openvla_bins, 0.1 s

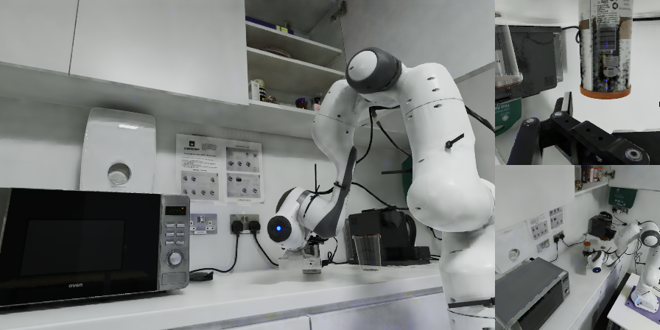R 213 285 1067, 38 34 86, -92 14 36, 88. Camera 119, -4 -97 26

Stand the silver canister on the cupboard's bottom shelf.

132 131 135 128 128 128 255
